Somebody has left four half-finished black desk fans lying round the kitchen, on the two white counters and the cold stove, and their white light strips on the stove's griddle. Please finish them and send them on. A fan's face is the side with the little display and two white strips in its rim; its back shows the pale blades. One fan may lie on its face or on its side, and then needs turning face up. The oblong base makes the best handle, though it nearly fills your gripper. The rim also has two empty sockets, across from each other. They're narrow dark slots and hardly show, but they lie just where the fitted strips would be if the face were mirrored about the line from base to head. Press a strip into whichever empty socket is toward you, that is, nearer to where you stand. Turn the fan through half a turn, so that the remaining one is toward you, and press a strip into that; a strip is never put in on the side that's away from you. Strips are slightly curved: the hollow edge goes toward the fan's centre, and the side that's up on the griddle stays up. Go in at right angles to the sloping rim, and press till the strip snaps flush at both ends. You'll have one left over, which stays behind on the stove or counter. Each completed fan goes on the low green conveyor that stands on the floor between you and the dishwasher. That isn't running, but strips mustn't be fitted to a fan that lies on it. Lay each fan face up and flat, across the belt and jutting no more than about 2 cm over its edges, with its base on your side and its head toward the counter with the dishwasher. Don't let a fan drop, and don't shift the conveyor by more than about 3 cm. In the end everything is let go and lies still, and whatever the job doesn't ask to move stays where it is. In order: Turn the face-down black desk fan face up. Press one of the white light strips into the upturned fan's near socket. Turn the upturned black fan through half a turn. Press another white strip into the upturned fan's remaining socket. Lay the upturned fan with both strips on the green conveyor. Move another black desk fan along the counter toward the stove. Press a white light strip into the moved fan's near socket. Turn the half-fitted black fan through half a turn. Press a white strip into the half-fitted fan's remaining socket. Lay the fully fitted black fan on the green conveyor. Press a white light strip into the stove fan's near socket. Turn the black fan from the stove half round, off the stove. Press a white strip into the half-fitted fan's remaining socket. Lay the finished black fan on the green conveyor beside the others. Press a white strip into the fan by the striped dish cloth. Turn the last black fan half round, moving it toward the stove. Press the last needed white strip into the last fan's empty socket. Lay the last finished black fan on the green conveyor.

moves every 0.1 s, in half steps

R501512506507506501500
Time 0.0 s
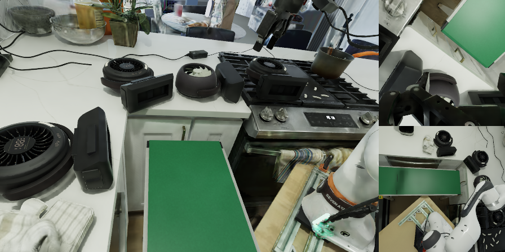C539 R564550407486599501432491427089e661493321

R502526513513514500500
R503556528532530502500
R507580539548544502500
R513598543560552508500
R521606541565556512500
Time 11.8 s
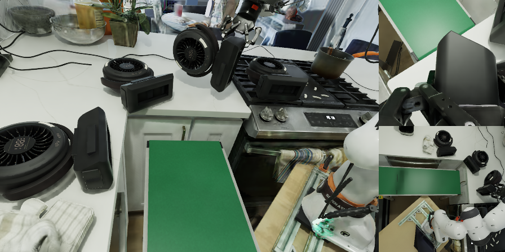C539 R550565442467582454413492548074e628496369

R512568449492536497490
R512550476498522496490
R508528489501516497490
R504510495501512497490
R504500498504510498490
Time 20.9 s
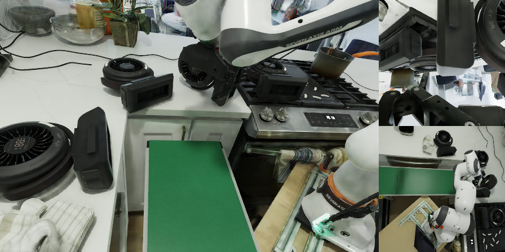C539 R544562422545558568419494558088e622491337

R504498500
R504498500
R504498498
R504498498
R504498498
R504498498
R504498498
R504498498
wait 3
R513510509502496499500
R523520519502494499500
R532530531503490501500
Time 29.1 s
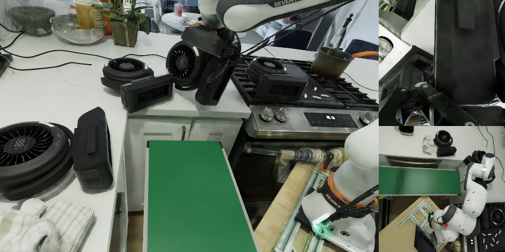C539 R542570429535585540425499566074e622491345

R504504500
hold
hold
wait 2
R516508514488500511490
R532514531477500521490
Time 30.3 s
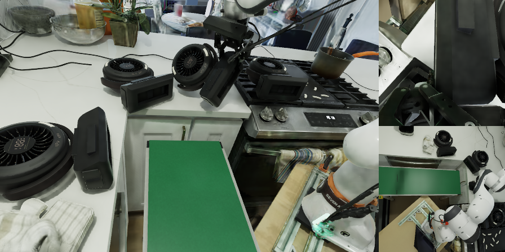C539 R553576440514598512425503566074e626491347

R550542558467500537490
R542546555465500538490
R536552553464500539490
R524560546464502539490
R511562539462502540490
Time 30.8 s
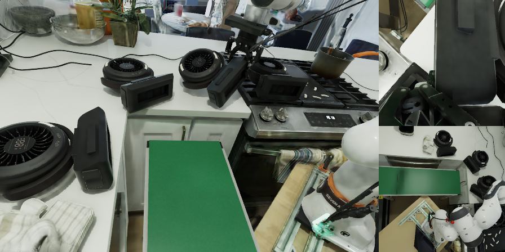C539 R563584448492599488424502566074e629491355

R499564530462502540490
R490564521460502541490
R488560511460502536490
R487556505461500533490
R482540500470500524490
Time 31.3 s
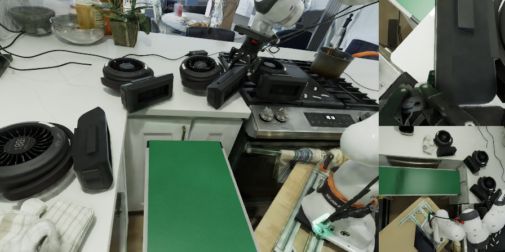C539 R565595452472591469424499566074e631495368

R475538490472500521490
R469534482476502519490
R466530477477502516490
R471528479480502514490
R480526483481502512490
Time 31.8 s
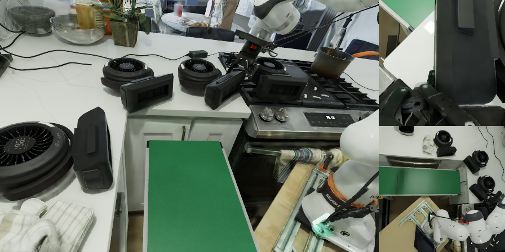C539 R564599452464585461425499566074e632498375

R484524486483502511490
R484524486485502510490
R483524484486500507490
R482524482488500506490
R482524482488500504490
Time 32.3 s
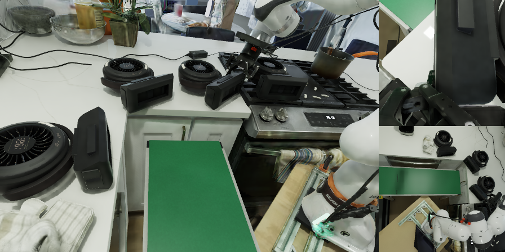C539 R564601452462582458424498565074e633499378

R481526480490502503490
R481524480490502503490
R481524480490502503490
R481522480490502503490
R481522480490502503490
R481522480490502503490
R481522480490502503490
R481522480490502503490
R481522480490502503490
R485516483490502503514
R486510487490502503514
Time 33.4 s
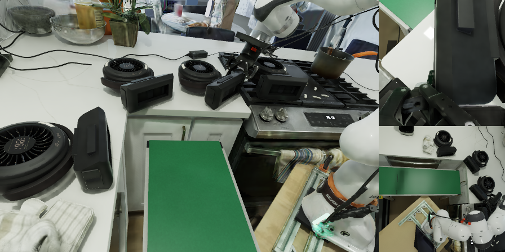C539 R564601452461582457425499566077e633500378

R488504490490502503514
R496500497492500502509
R505498502
R507498501
R524472517
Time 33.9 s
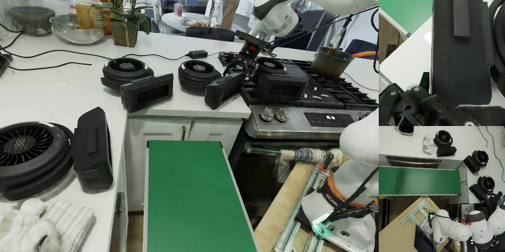C539 R562600452460580456424498565088e633500379

R541442531
R560416548500498500460
R577400558504494500460
R602396560519474502460
R622396559533456503460
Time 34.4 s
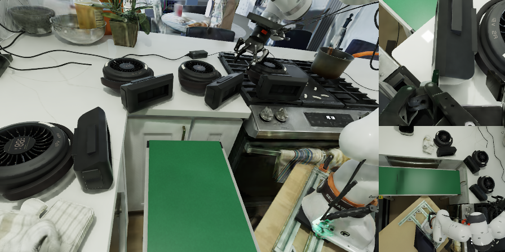C539 R571582461460581457420491559060e635500379

R648418561544440502468
R663442565549432504478
R679472568548426502489
R687496571547422500500
R692510573544420498500
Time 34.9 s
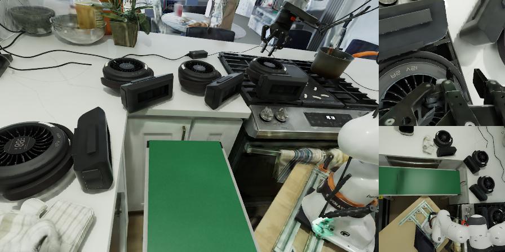C539 R600571474471591470404474513033e640498377

R691514575543418496500
R689514583542416494500
R686516587543416492500
R682526589539414489500
R678536589537414488500
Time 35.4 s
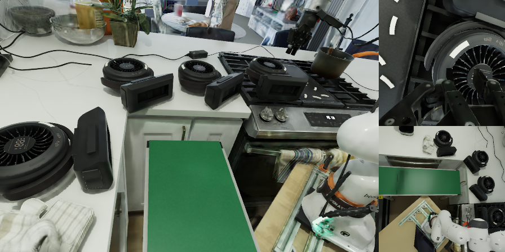C539 R633572487485598485413480455033e645499378

R666570584534412483500
R655598578531412482500
R620620560525426483500
R591632541517442485500
R556610521510464488500e504510516
